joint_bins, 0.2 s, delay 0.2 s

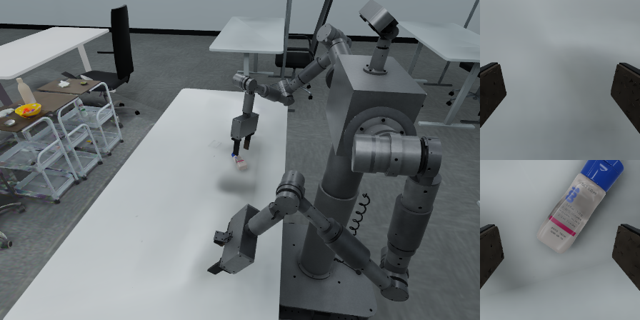R joints 128 -87 -104 -103 42 109 77, 373 -165 92, 12 18 -98, -44 -87 -21, 78. L joints 94 113 -85 -137 6 95 -11, 364 426 155, 56 -4 -83, -3 -100 2, 78. Camera 247 849 833, 10 -78 -62, -99 -13 0

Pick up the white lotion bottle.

144 132 120 137 131 141 148 254 128 128 128 128 128 128 128 254
